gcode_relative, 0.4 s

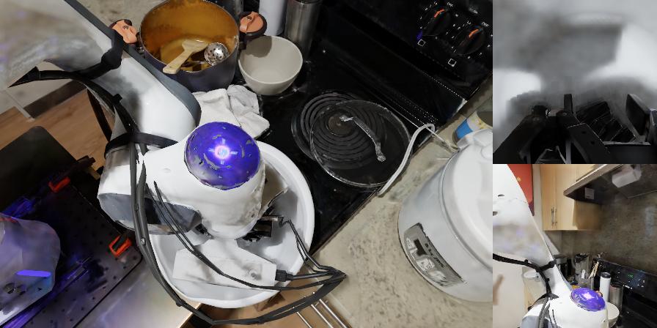R 288 -290 56, 1 1 -100, -53 85 0, 52. Camera 187 -409 660, 35 29 -89, 65 -76 0

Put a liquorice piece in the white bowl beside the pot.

G91 G1 X7.8 Y7.7 Z-11.3 A0.0 B0.0 C0.0 S51.8
